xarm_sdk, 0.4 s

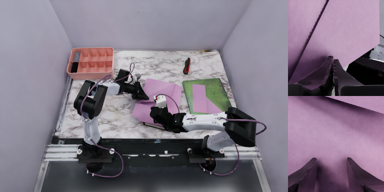R 206 -40 76, 77 24 -60, 32 -95 3, 39. L 303 20 95, 0 -91 -41, 8 -41 91, 0. Camera -175 52 946, 49 -2 -87, -1 -100 1
right.set_servo_cartesian([206.2, -40.2, 75.9, 177.5, -53.4, 20.5])
right.set_gripper_position(368)
left.set_servo_cartesian([302.5, 19.9, 94.6, 114.1, 4.2, 1.6])
left.set_gripper_position(0)

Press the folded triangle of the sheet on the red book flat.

right.set_servo_cartesian([197.9, -51.9, 57.5, 173.6, -49.5, 24.0])
left.set_servo_cartesian([315.9, -30.7, 99.7, 128.2, 0.3, 9.4])
